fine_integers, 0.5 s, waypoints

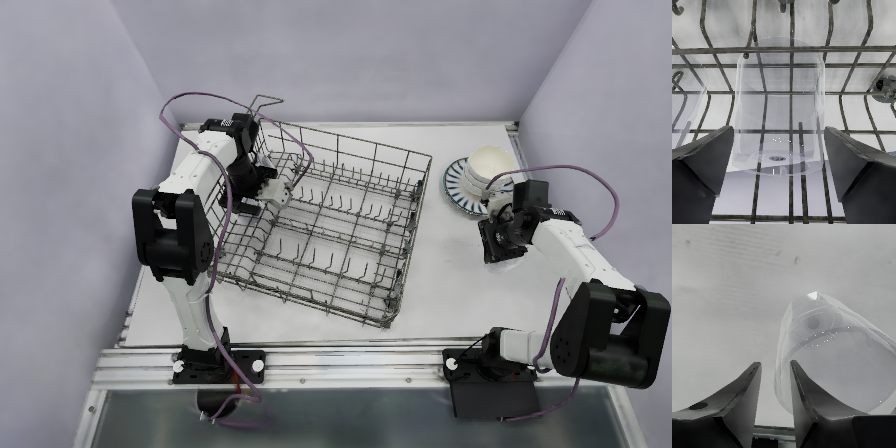R 244 -347 74, 32 2 -95, 20 -98 4, 26. L 392 279 118, 2 -5 -100, -95 30 -4, 73. Camera -111 43 856, 50 0 -87, -1 -100 0
24416,-34742,7380,30719,3266,5115,2561,39209,27888,11832,18478,-25225,876,7260

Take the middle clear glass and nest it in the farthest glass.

29282,-26093,17762,33077,-990,11862,2592,36202,23737,20718,19779,-23981,3763,3188
